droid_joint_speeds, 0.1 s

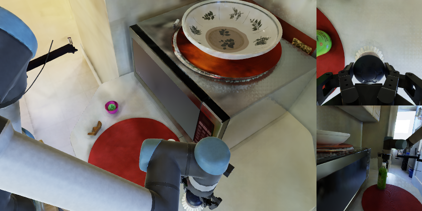R joints -216 -66 110 -133 -90 -54, 530 -214 103, 0 0 -100, 32 -95 0, 56. Camera 321 -359 850, 29 54 -79, 88 -47 0

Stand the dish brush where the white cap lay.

[0.00, 0.17, -0.01, -0.15, 0.01, -0.03, 0.81]
